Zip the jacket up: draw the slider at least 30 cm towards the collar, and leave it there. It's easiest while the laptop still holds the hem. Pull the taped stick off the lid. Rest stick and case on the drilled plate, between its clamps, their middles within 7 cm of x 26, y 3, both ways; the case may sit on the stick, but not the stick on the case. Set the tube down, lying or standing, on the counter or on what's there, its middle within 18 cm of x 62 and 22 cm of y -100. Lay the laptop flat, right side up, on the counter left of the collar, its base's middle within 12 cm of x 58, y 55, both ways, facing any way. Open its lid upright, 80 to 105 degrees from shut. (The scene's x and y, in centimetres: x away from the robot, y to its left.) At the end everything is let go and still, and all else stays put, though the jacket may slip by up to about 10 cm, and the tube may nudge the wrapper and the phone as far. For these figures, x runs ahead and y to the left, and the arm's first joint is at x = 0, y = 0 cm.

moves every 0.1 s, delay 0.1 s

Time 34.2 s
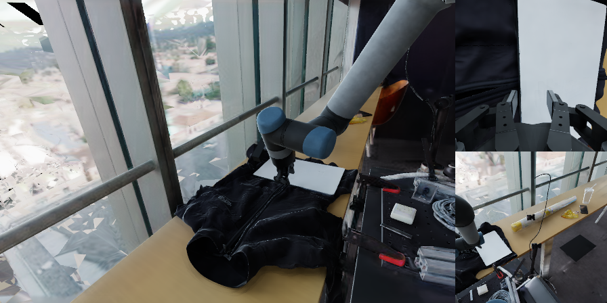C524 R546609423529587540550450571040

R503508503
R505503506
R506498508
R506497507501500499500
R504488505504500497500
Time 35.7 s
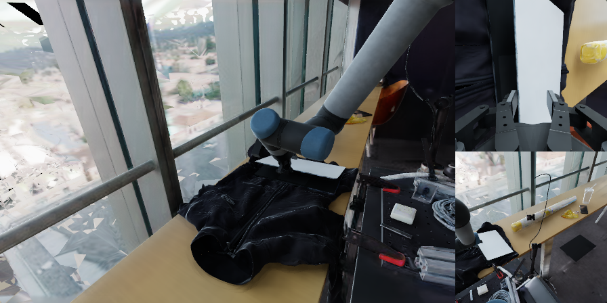C524 R550595427541572556541431559040

R499495500
R499497500
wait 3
R499503497
R497505495501500499500
R496508493
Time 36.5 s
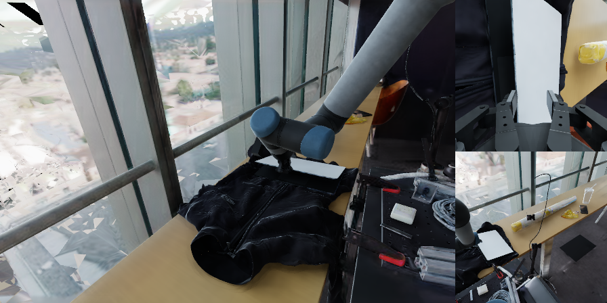C524 R549594426540572557542430558040

R496509493
R503515501501499499500
R508519510502499498500
R513523516502500498500
R513523516502501498500
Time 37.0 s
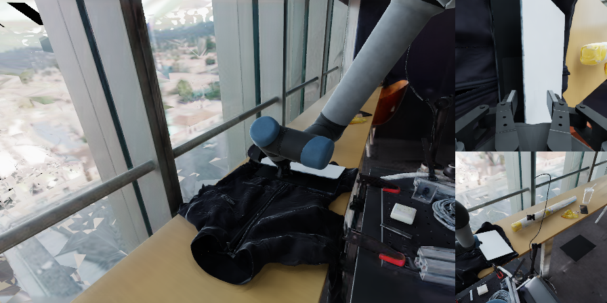C524 R550600428541569559540428556040

R511511513
R509499510
R509479511497500501500
R511466514496500502500
R514457518495500503500
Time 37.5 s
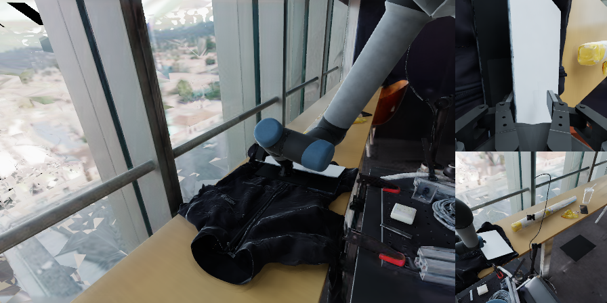C524 R554596434541570558541429557040

R516457520495500503500
R515466518495500502500
R513474515496500502500
R508487509498500501460
R504494505499500501460
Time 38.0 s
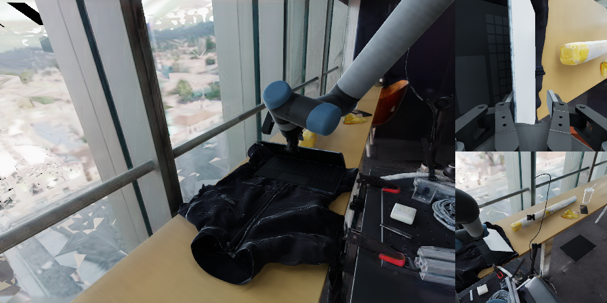C524 R559581441538575554543434562038

R502500501500500500462
R502500501500500500478
R502500501500500500493
R502500501500501500495
R501500501500501500495
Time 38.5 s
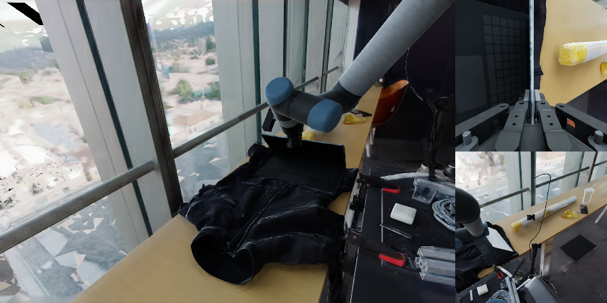C524 R559581441538575554543434562005

R501500500500500500495
hold
hold
R503497504497501502495
R505493508494500504495
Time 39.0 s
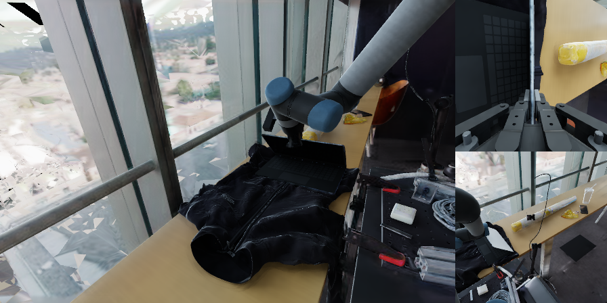C524 R560581441538576553543435562005

R511483517487500509495
R515476522482500513495
R518463526479500515495
R517456526479500515495
R512446520482499514495
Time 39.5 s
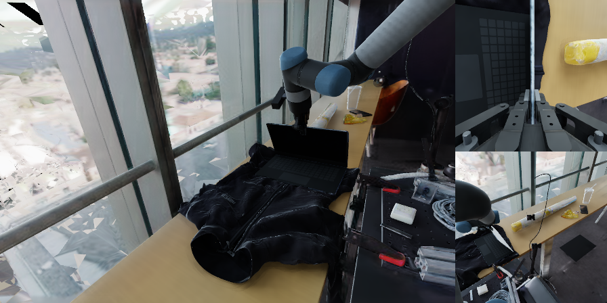C524 R567569450522593530553463576005

R508443514484500512495
R499440503488499510495
R494439496490500508495
R486442484494499506495
R482446478495500504495
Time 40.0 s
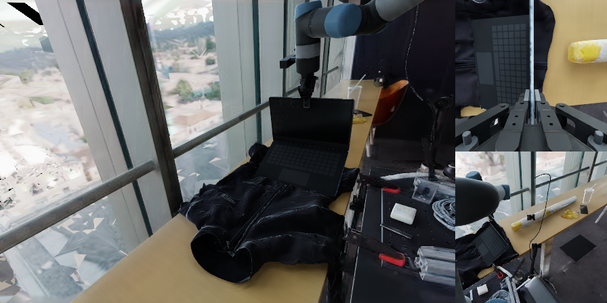C524 R567544451508599509557488581005

R478448473498499503495
R477447471
R474447468
R473447466
R467458457
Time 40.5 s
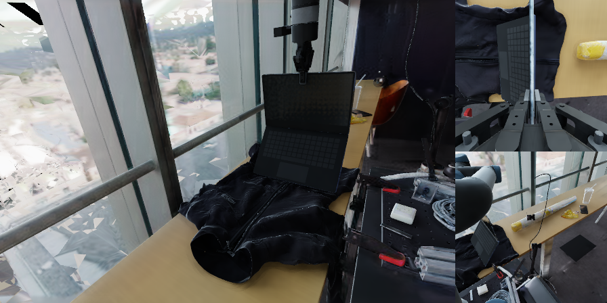C524 R558522437506600506557491582005

R462469449
R456483441
R455490440
R455494439
R456495438
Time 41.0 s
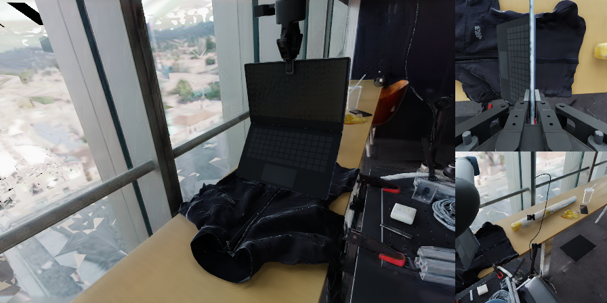C524 R540515412506600507557491582005

R456495437
R455495438
R455495439
R455496439
R455497438
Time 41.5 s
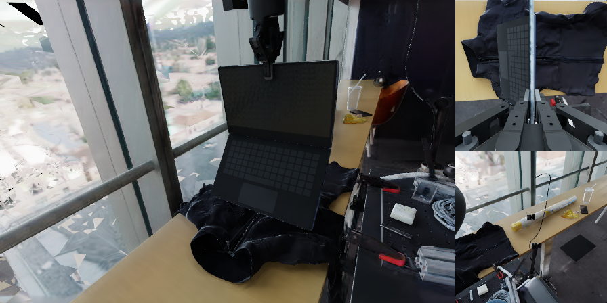C524 R520514384506600507557491582005

R454498438
R454498438
R455498439
R456500439
R456502439
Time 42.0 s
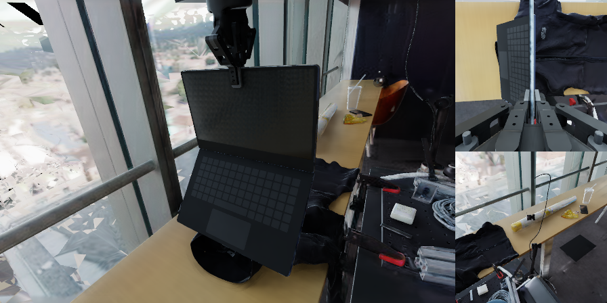C524 R501513356506600507557491581005

R456506440
R457508440
R458511441
R458513441
R459516442
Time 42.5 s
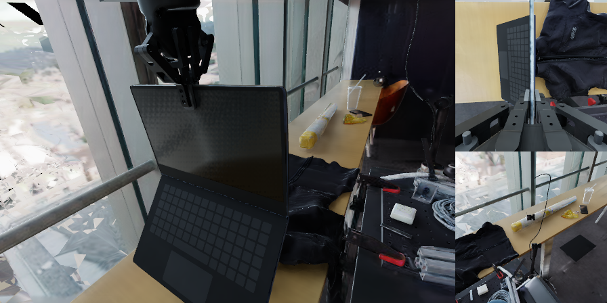C524 R482517330506600508557491581005

R460517442
R461517443
R460517443
R466519451
R471521458
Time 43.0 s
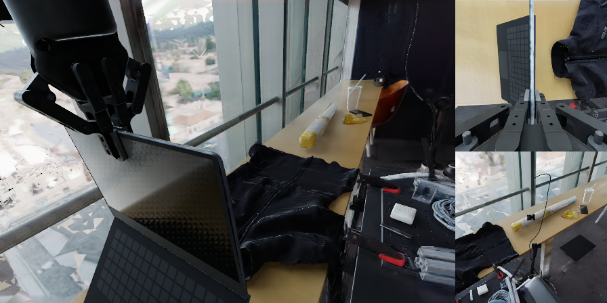C524 R465525305506600508557491581005

R484523475
R491524486
R504525503498499501495
R509525512498499502495
R516528522497499502495
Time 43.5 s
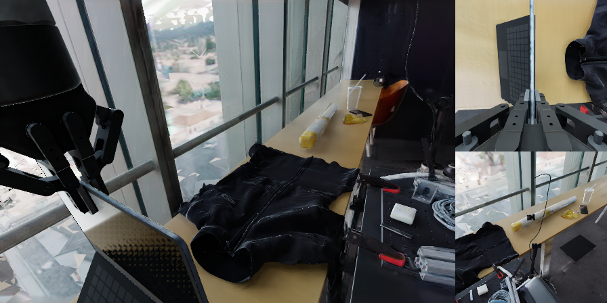C524 R463536302505600506557492582005

R517529526497499503495
R519534527496499503495
R519537526496500503495
R516540523496500503495
R515541520496500503495
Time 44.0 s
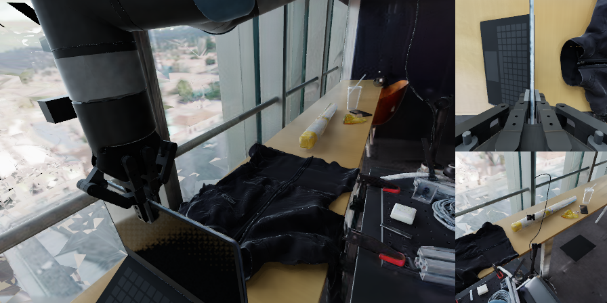C524 R471553314502600501557498582005

R511538515496499503495
R509536512497499503495
R505528506
R503524503
R501518500
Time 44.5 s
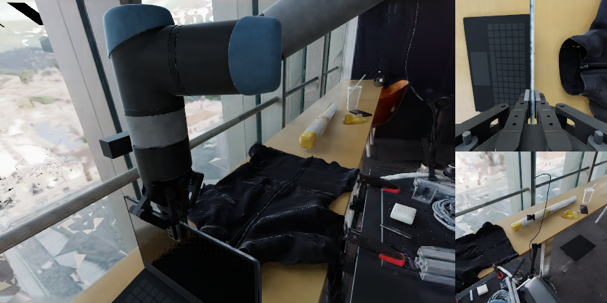C524 R475567320498600498557503582005

R501516500
R500510499
R500506498
R500504498499500500533
R500504498499500500533
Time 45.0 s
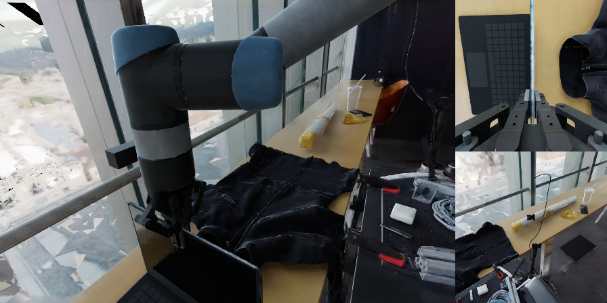C524 R475570320498600498557503582005

R500504498499500500533
R500503498500500499520
R500503499500500499508
R500502499
hold
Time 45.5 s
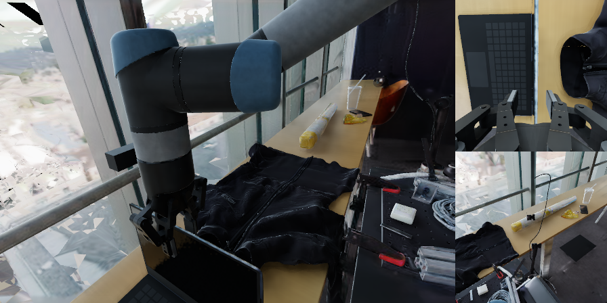C524 R475571320498600497557503582039

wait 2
R501491500
R501481500
R500462501
R500449502
R499450502
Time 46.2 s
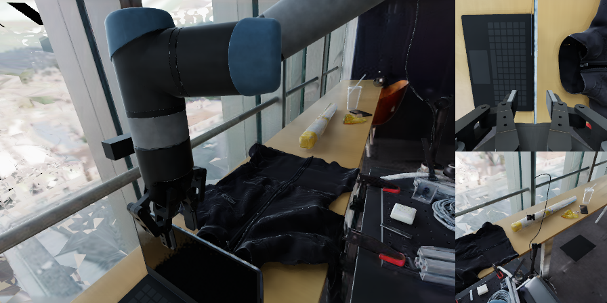C524 R476561320499600497557503582039

R500460502
R499477502
R499487502
R499494501
R499494501
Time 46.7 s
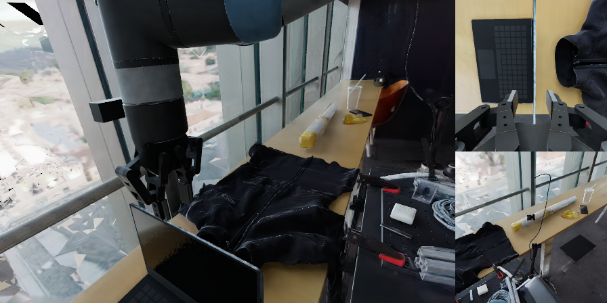C524 R476552320499600497557503582039

R499495501
R499495501
R500496501
R500497501
hold
hold
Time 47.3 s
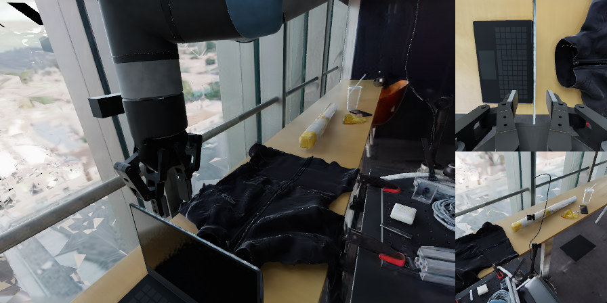C524 R476551320499600497557503582039

hold
hold
hold
hold
hold
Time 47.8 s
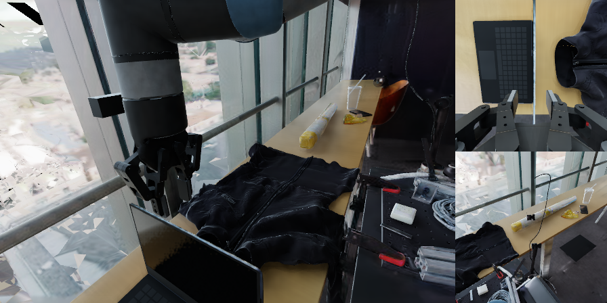C524 R476551320499600497557503582039

hold
hold
hold
hold
hold
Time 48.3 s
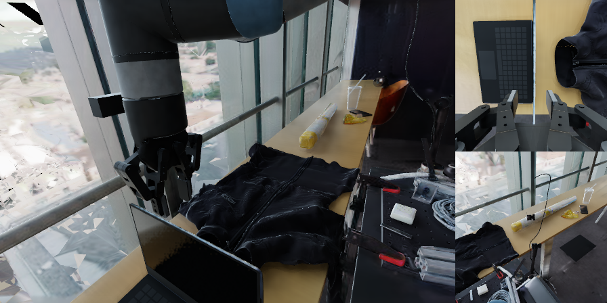C524 R476551320499600497557503582039

hold
hold
hold
hold
hold
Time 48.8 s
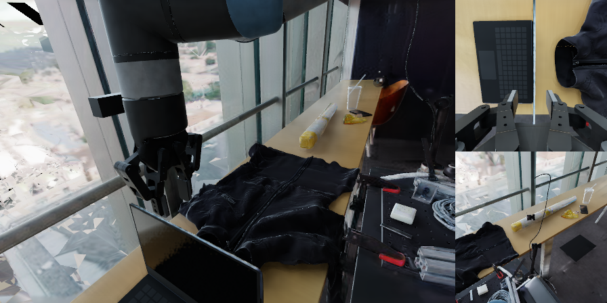C524 R476551320499600497557503582039

done
